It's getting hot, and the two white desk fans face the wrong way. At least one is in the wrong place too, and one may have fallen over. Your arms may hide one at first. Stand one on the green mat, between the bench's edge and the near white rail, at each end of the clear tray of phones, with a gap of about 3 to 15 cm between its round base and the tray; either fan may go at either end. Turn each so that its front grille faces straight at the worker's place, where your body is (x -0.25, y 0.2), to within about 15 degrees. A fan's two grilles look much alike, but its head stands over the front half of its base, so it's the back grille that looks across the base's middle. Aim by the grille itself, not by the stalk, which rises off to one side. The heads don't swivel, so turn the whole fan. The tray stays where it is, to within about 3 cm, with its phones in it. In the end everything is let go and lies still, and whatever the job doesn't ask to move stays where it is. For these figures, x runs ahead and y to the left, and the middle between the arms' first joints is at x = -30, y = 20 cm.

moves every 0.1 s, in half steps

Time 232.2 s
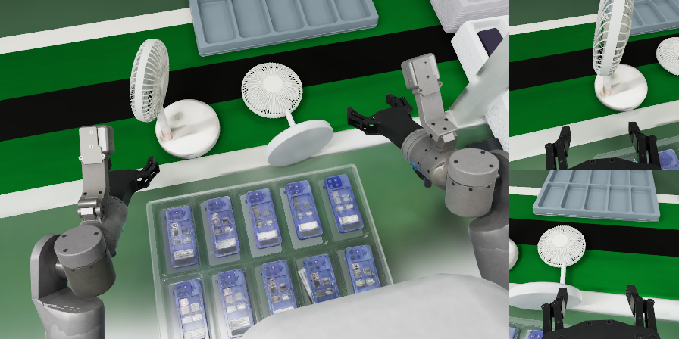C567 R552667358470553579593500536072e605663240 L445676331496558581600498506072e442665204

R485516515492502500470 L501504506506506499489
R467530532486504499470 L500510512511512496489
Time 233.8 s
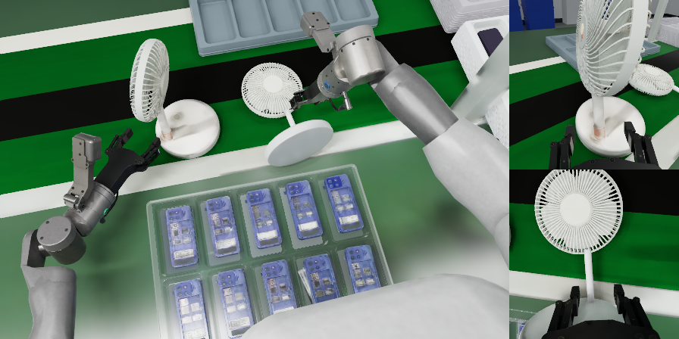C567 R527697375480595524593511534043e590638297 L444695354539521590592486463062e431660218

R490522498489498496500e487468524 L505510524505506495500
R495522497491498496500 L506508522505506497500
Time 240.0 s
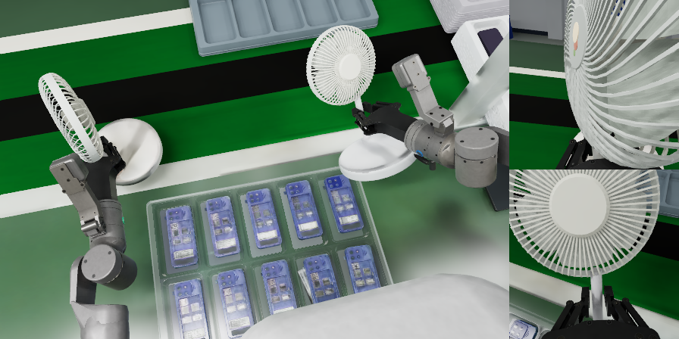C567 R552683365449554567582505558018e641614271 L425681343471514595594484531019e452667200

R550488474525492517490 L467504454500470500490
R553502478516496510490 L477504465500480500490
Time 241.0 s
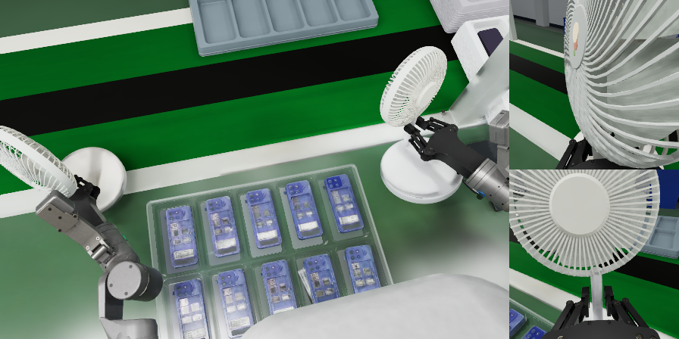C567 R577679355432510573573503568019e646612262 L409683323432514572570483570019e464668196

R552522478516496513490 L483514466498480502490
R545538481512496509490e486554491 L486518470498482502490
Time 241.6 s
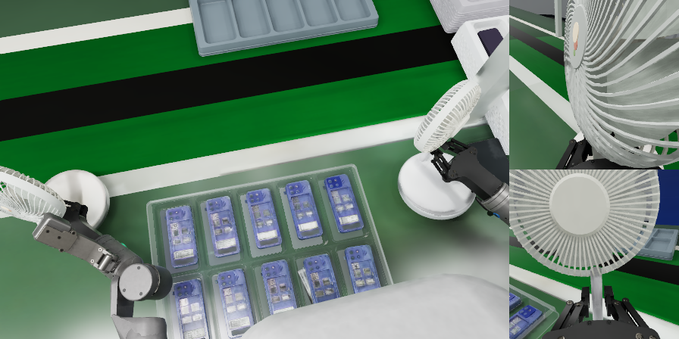C567 R589690349429495570570503571018e640628261 L402689312417514554552483584019e465668197

R511536498 L489530475498488502490
R511528498 L492524480498490502490
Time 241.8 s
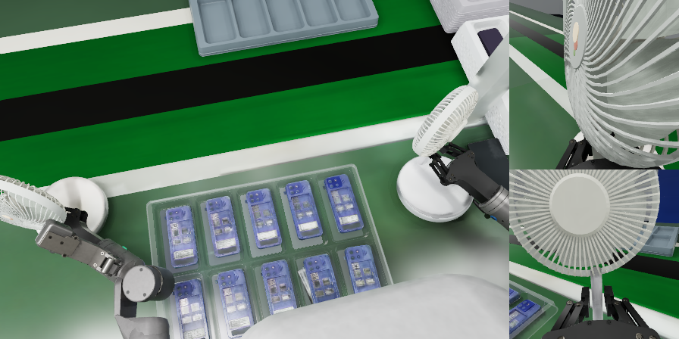C567 R590694349429495570570503571018e638632261 L401692309415515550548483586019e465668197

R506516499e491522484 L492512488498494502490e479500504
R502512498e493520482 L497514495e471498502
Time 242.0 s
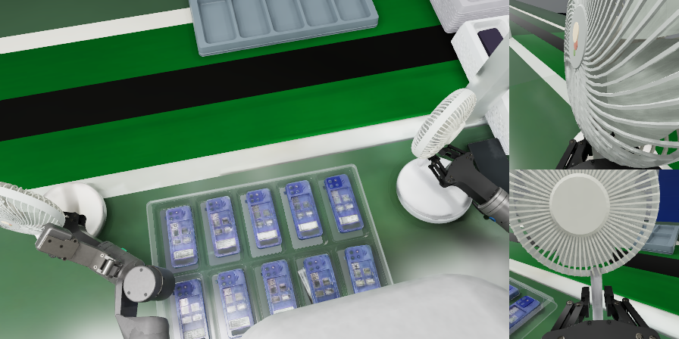C567 R590695349429495570570502571018e637634260 L400694308414515548546483587019e464668197

R506510499 L500512502
R504512499 L502516498
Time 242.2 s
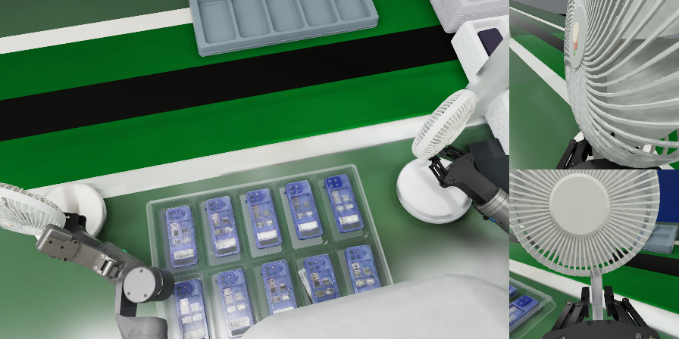C567 R591696349429494570570502571018e636635259 L400695308414515548546483587019e462668197

R502510498 L502514498
R502510500 L502514498
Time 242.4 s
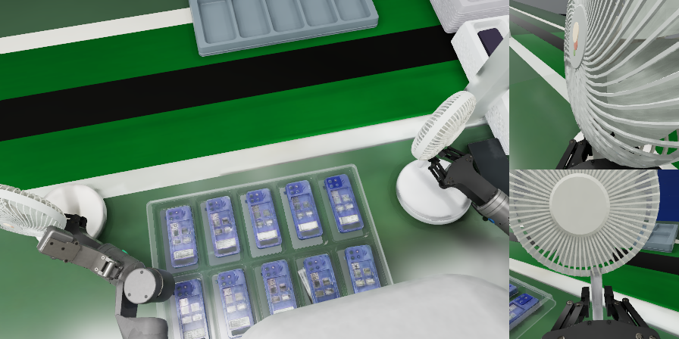C567 R591697349429495570570502571018e636636259 L400696307414515548546483587019e462668197

R502510500 L500516498e482498500
R502508500e493516486 L500516498e479498502
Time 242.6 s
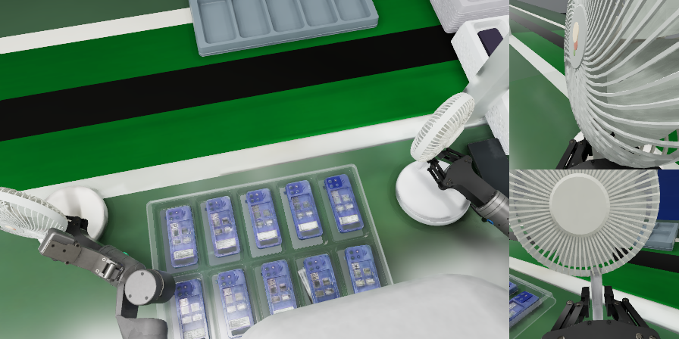C567 R591698349429495570570502571018e635637259 L399698307414515548546483587019e461668197

Re497512485 L502506502
R504502501 L504502503
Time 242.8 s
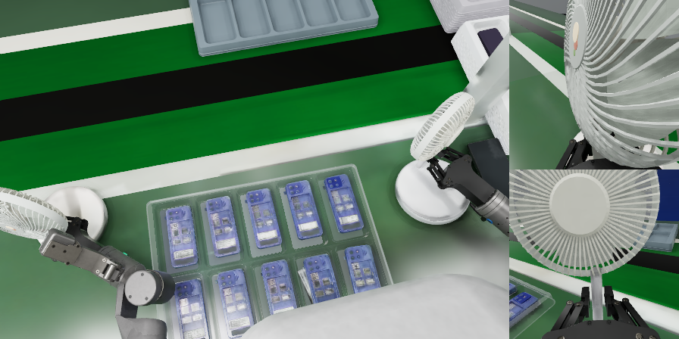C567 R591698349429494570570502571018e634638258 L399699307414515548546483587019e460668198

hold
hold
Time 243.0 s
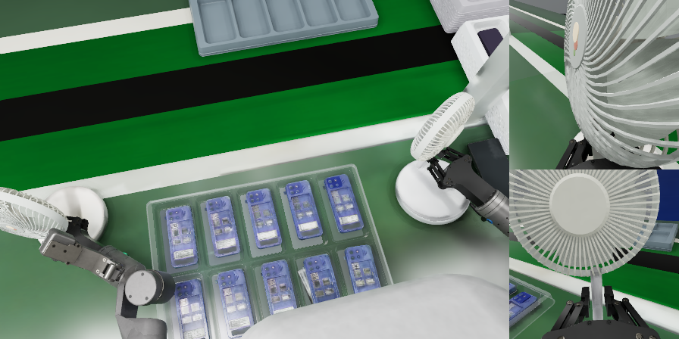C567 R591698349429494570570502571018e634638258 L399699307414515548546483587019e460668198

hold
hold
hold
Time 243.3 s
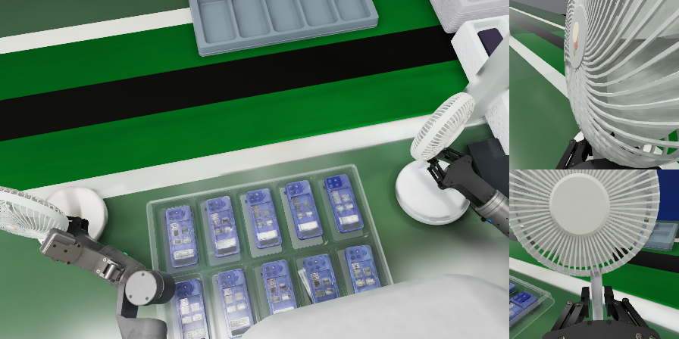C567 R591698349429494570570502571018e634638258 L399699307414515549546484587019e460668198

hold
hold
hold
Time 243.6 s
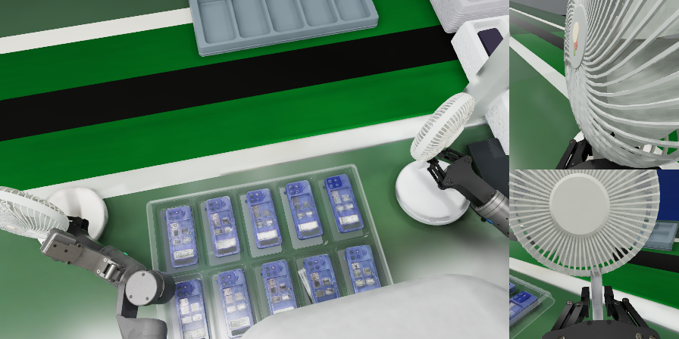C567 R591699349429494570570502571018e634639258 L399699307414514549547484587019e460668198

R500500500500500500528 L502500500500500500526
R500498500500500500528 L502500500500500500526
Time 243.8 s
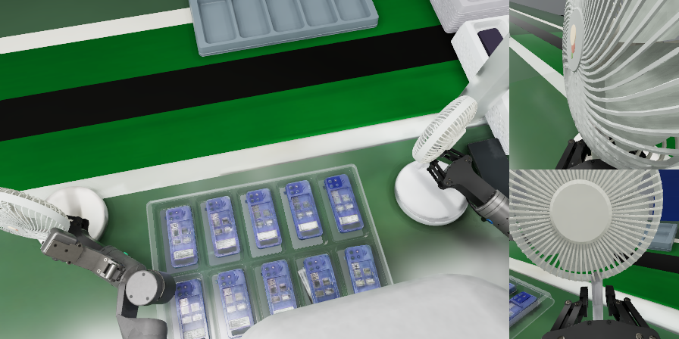C567 R591698349429494571571502571031e634638258 L400698307414514549547484587030e460668198

R500500498498500500522 L500502500500500500522
R500502498498500500505 L500504498500500500506
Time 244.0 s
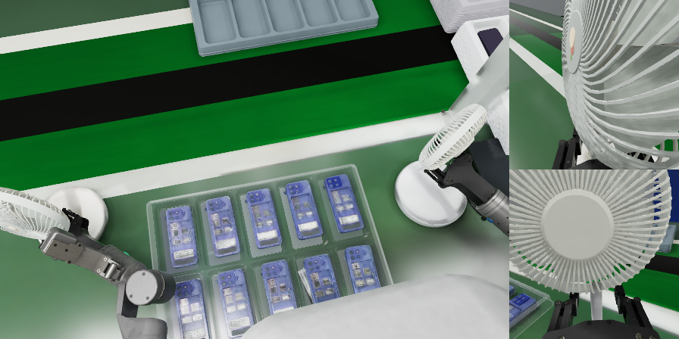C567 R591698350430494571571502571044e635638258 L400698308414514549547484587043e460668198

R499506496 L500504498
R499506496
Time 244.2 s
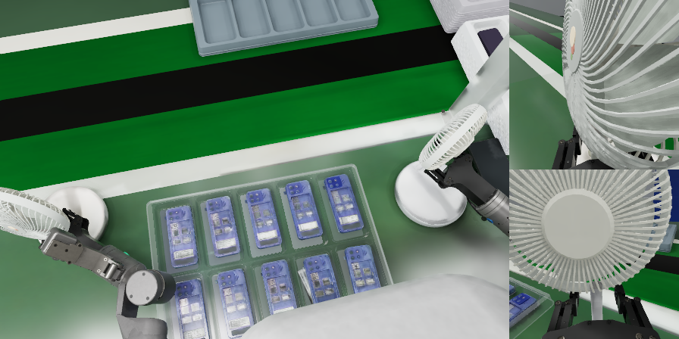C567 R591698349429494571571502571044e635638258 L400698307414514549547484587044e460668198

R498504498
hold
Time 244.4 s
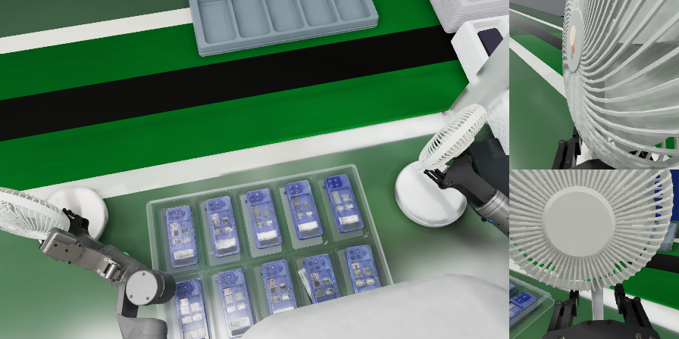C567 R591698349429495571571503571044e635638258 L400698307414514549547484587044e460668198

hold
hold
hold
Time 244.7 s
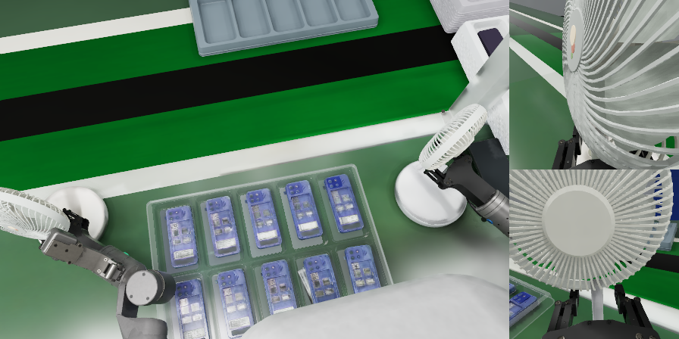C567 R591698349429495571571503571044e635638257 L400698307414514549547484587044e460668197

R519502477500500500517 L524498484500500500517
R538504453500500500517 L549496469500500500517
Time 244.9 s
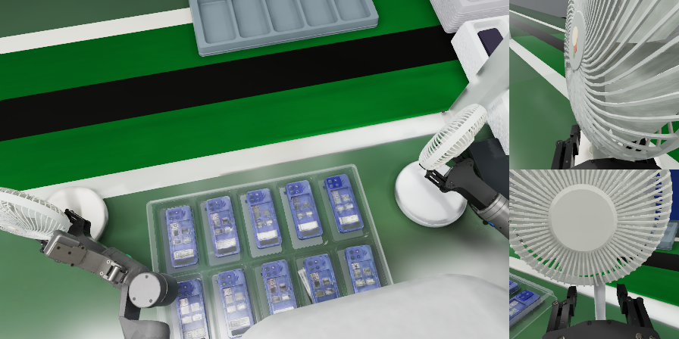C567 R593699346429494570570503571055e635638256 L402698306414513549547484587054e461668196

R537504461500500498511 L544500474500500498512
R525502460495516497500 L529502477498516498500
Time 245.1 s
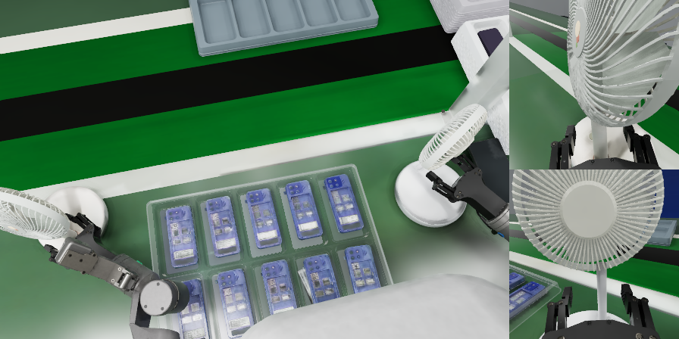C567 R596699343431495572572503569061e637636254 L407698303415514551549484586060e462666192

R522500452490532498500e541450451 L525502477500530498500
R498504442484532499500e538448453 L516504473498536500500
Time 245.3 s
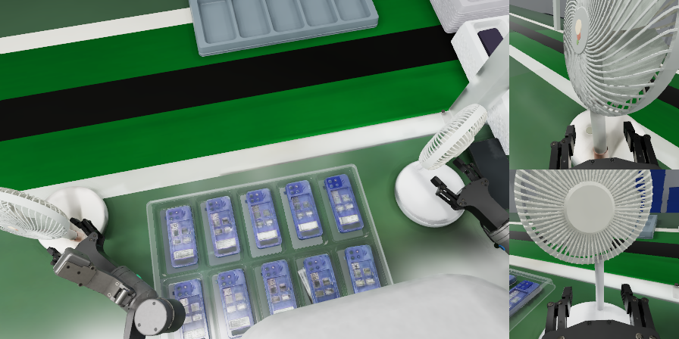C567 R598700338440500580580504560061e641631250 L409698301422515561559483579061e458663185

R488500461484534501500 L506504479496538499500
R481492476487534501500 L493502482498536500500
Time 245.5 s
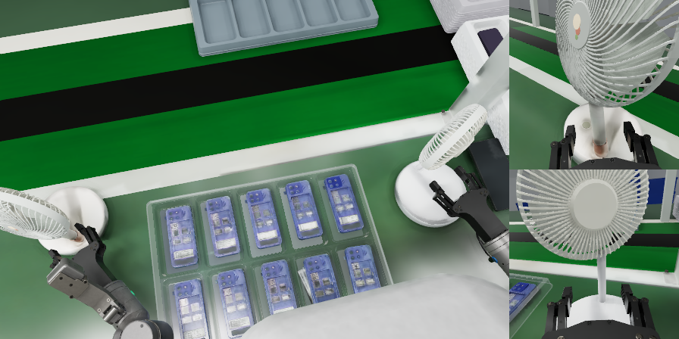C567 R597700335452504587587506548061e644627247 L410699300432516571569483570061e452658178

R476496479487534503500 L489500483498536500500
R475496485489536504500 L487498485498536502500
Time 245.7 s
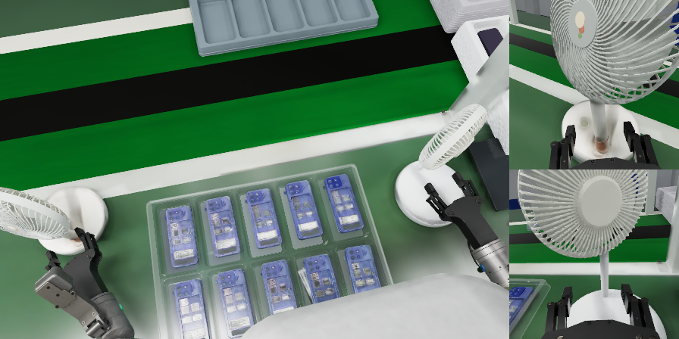C567 R595700333464508593593509536061e645626245 L410699299442516580578483560061e445652174

R475494491491536504500e494516458 L485496485498536502500
R474494497495536505500e484536450 L485498485498536500500
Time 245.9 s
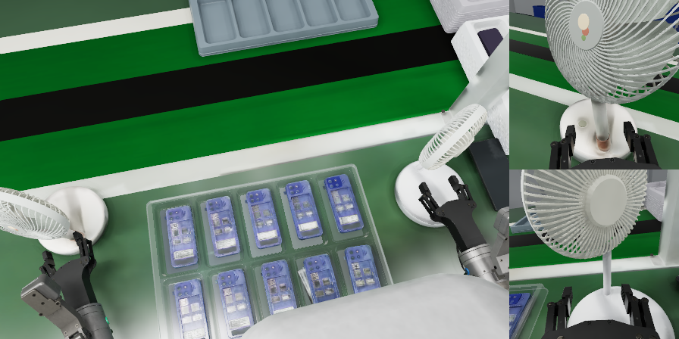C567 R593700332476511596597510523061e644628241 L409699298453517587585482549061e438646171

R482494496497540504500 L483498484500536502500
R484494501499540504500 L481498484500536502500
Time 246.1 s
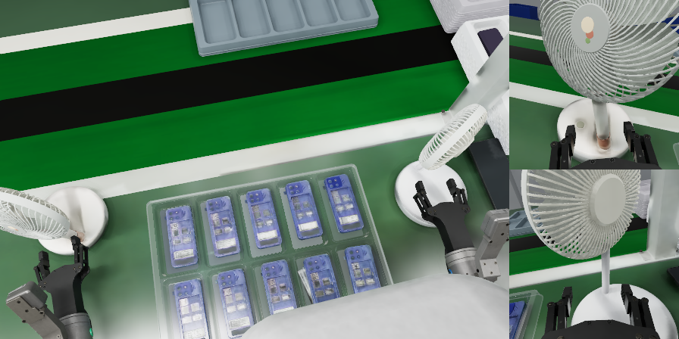C567 R592700332486512598599510513061e642631238 L408699297462516591590482540061e433642170

R483494503501540504500 L480498486500536502500
R485494505504538503500 L480496488500536502500
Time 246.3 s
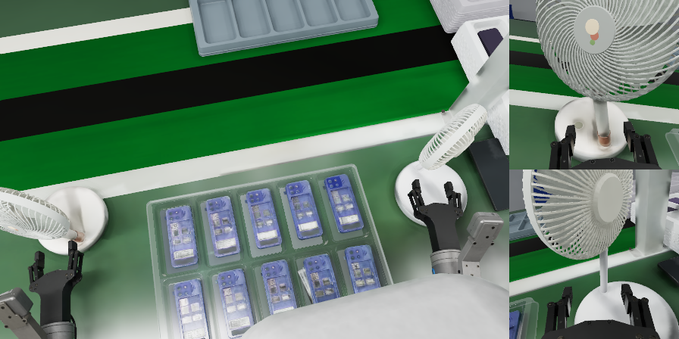C567 R590699332504511599599510495061e637639233 L407698295479516596595481524061e427635170

R486494507506538501500 L480498486500536500500
R492496511506540501500 L478496487500536500500
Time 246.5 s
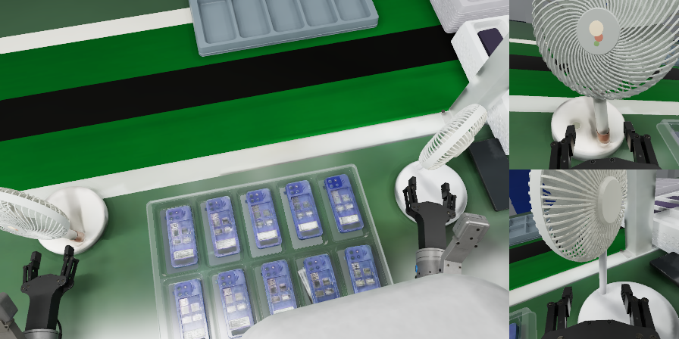C567 R589699332517510598598510482061e630646231 L406698294493516598597480511061e422631171

R496500511504540499500 L476498489500536500500
R503500517504534499500e411562465 L479496494502530500500
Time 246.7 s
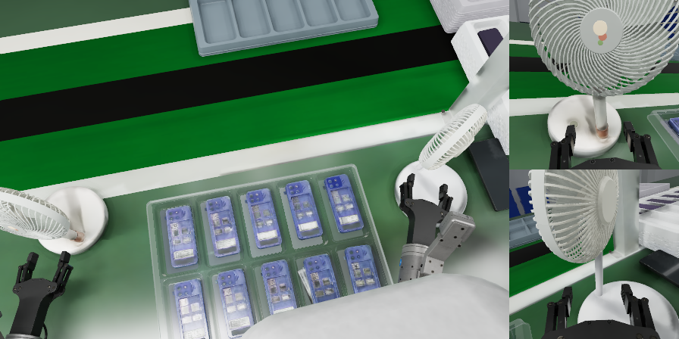C567 R588699333530508595595510469061e622653228 L405698293506516599598480498061e419629173

R506502522502526500500e417550465 L480496498502522500500
R518508514500524502500 L485494501502520498500
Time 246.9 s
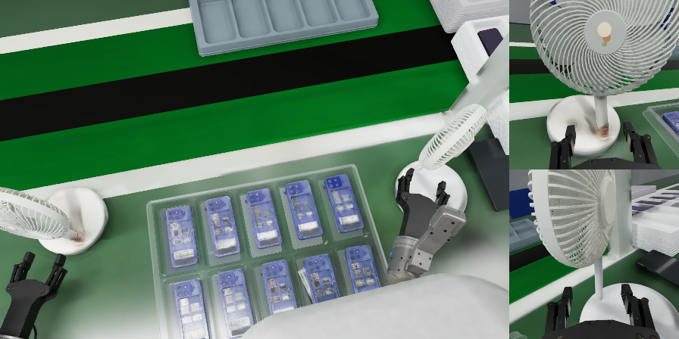C567 R589699335538508592592510461061e615657225 L403698292514515598597479489061e417629175

R512504511502518500500 L489496502500514500500
R504498509502508500500e461516482 L490498510500514500500
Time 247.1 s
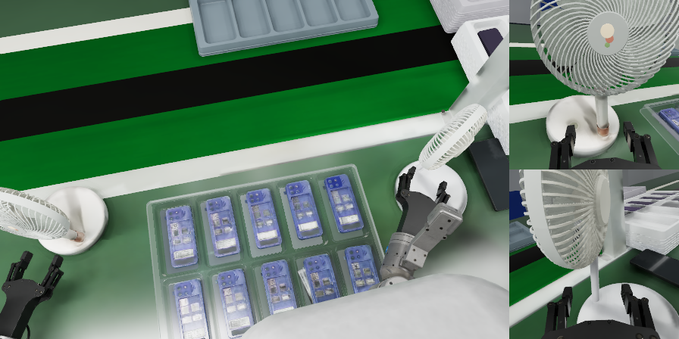C567 R589699336542507590590510457061e611659224 L403698292519515597596479484061e416630177

R503500507e467510473 L495498515502518498500
R509504498 L492498519502520498500
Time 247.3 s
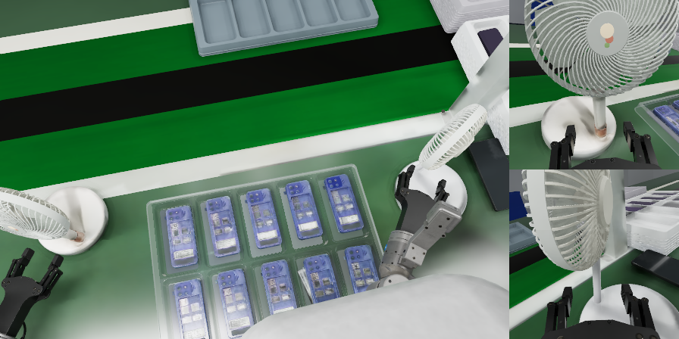C567 R589699336543507590590511457061e608660222 L403698293527514595595478477061e415631180

R506500499 L493498515500514500500
L492496511
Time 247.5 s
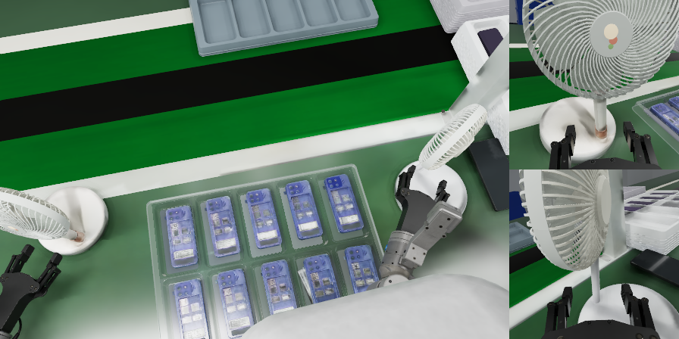C567 R589700336543507590589511457061e608660221 L402698294530514594594478473061e414632182

Re488502489 L497496504
Re488502489
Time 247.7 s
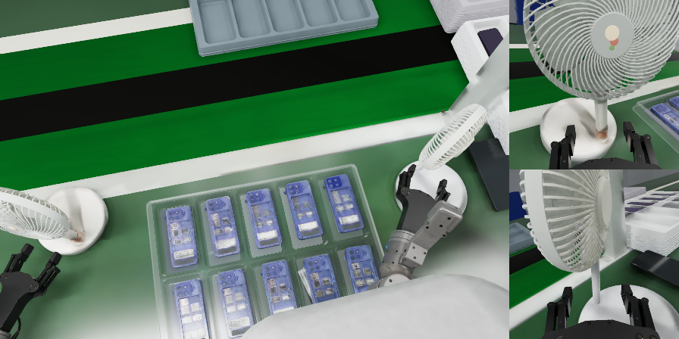C567 R590699336543507590589510457061e607660221 L402698294530514594594478473061e414632183

hold
hold
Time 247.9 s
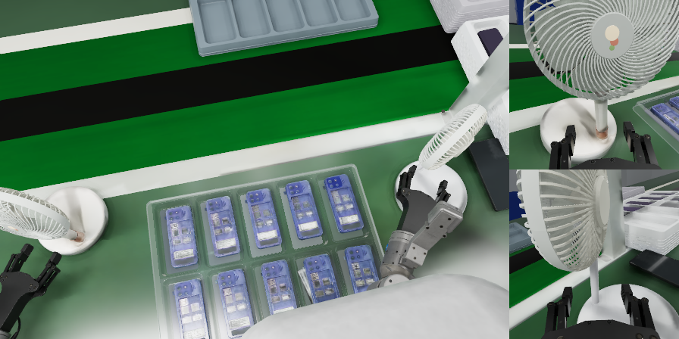C567 R590700336543507590589511456061e607660220 L402698294530514594594478473061e414632183

hold
hold
R508502520 L510500520
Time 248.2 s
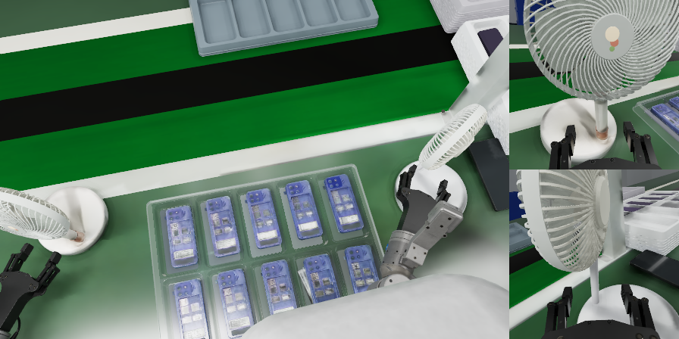C567 R590700337543507590589511456061e606660221 L402698295530515594594478473061e414632183

R517504538 L518500541
R527504555500502498484 L527500559502500500484
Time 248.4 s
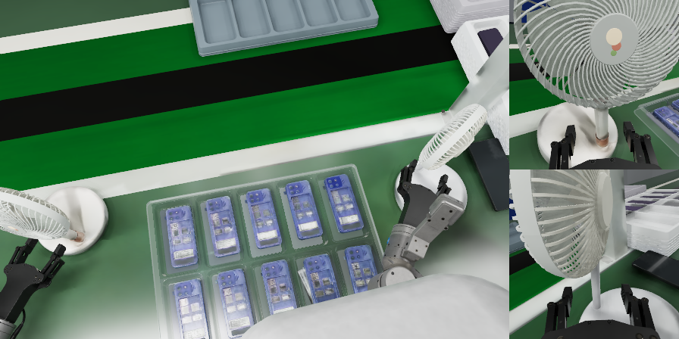C567 R592700341543508590589511456058e606661223 L404698300530515594594479473058e414634185

R532502562500500498484e493510533 L529502567502500500484
R528500553500500500490e492508527 L525502556502500498489
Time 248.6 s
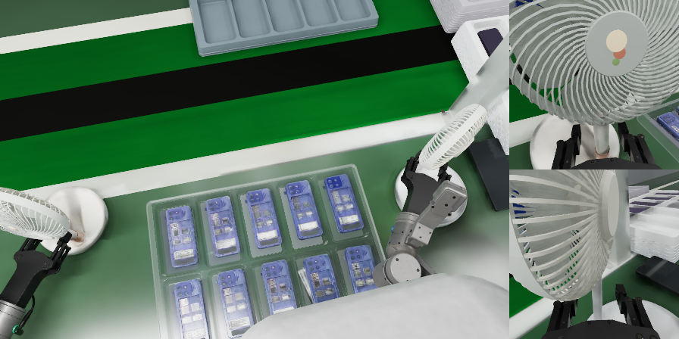C567 R595701347543508590590510457046e606662226 L407699306530515594594479473046e414636187

R522500539 L517498544
R510502520502500500460 L508502522500500500460
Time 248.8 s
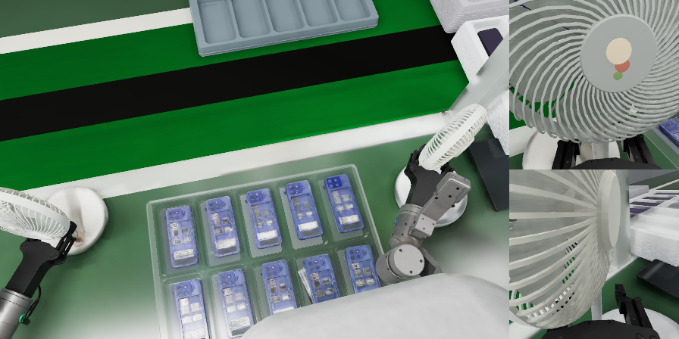C567 R596701350543508590589511456039e606662228 L408698309530514594594479473039e415638189

R505500507502500498460 L502500509500500500460
R502502500500500498467 L500502502500500500467
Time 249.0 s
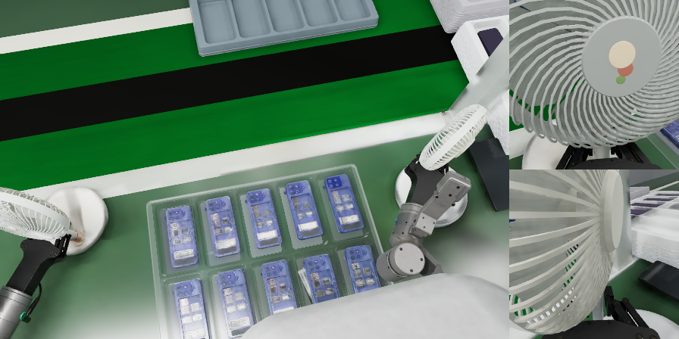C567 R596701350543507590589511457018e606662228 L408698310530514594594479473019e415638189

R502500500500502500483 L502502500500500500482
R502500500500502500483 L502502500500500500482
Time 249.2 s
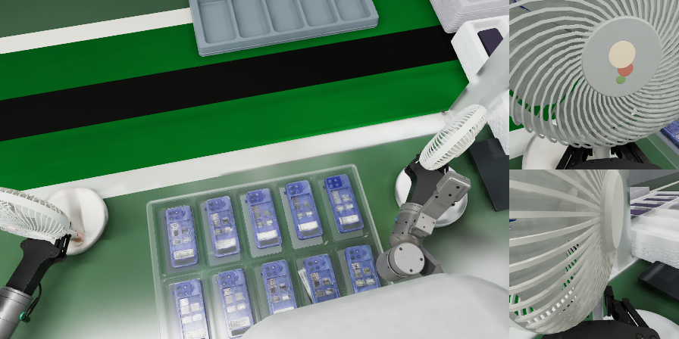C567 R596701350543507590589511456018e605662228 L408698310530514594594479473019e414638189

R502500500500500500483 L502502500500500500482
R502484500 L500484500
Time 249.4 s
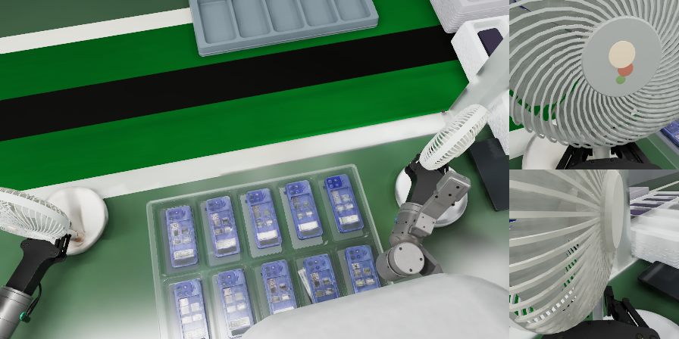C567 R596701350543507590589511456018e605662229 L408698310530514594594479473019e415638189

R502466500 L500468500
R502430502 L500432502
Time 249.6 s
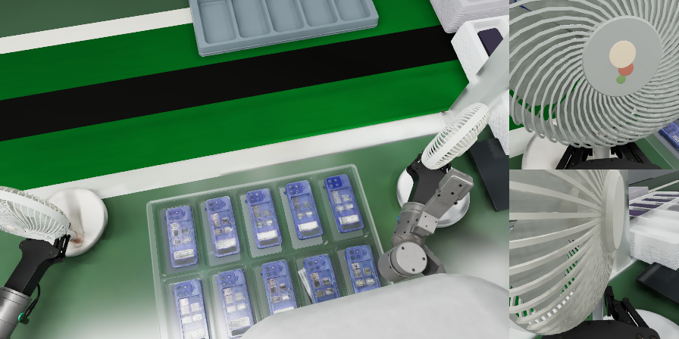C567 R597698350543509590589510456018e607661227 L408696309530516594594478474019e413635187

R499404504 L499404506
R499430504 L501430504
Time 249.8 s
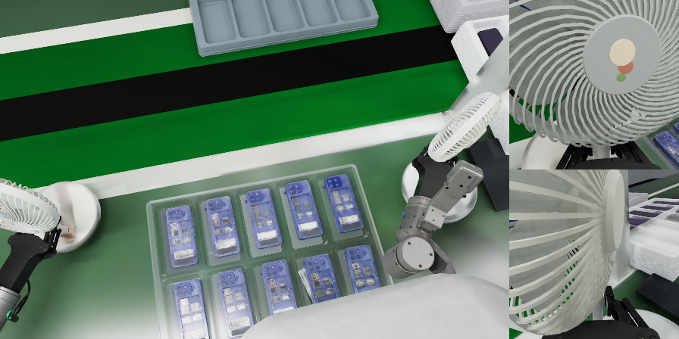C567 R597689350543508590589510456018e609660226 L408687310530515594594478474019e411629185

R500470502 L504472501
R500494502 L502496500
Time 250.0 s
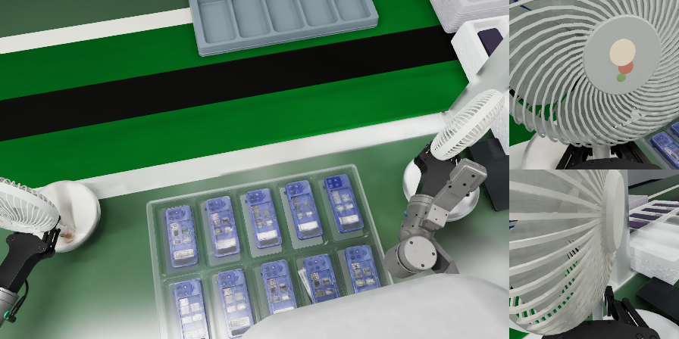C567 R597688350543508590589510456018e610660226 L408686309530516594594478474019e410628185

R500492502 L499490504
R500490502 L499490504
R499490504 L499490504
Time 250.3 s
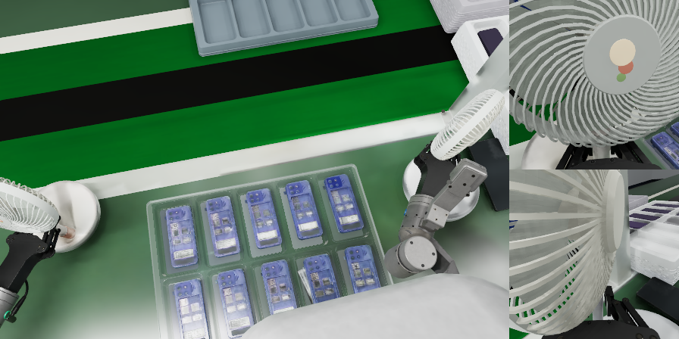C567 R597688350543508590589510456018e610660226 L408686309530515594594478474019e410628185

R500492502 L499490504
R500494502 L499492504
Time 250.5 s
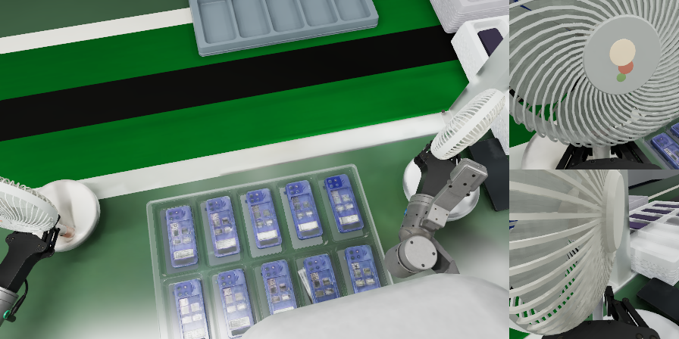C567 R597688350543508590589510456018e610660226 L408686309530515594594478473019e410628185

R500496502 L500496502
hold
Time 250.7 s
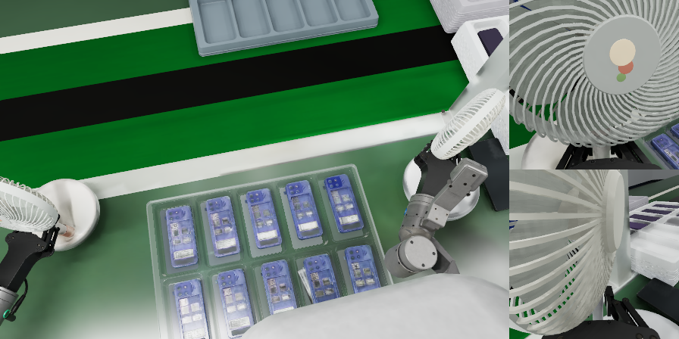C567 R597688350543508590589510456018e610660226 L408685310530515594594478473019e410628185

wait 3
R499496496500490500490 L500498500500490500490
R496492491500480500490 L500494498500480500490
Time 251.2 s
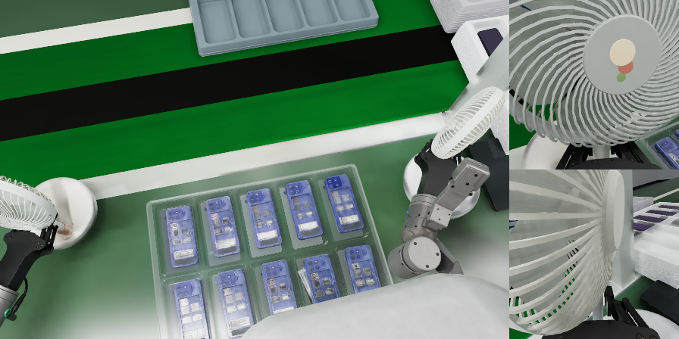C567 R596686350538507592591511461018e613658225 L407684310525514596595479478019e411627184

R497498477498470500490 L508498491500476500490
R494504470498464500490 L511502488500472500490
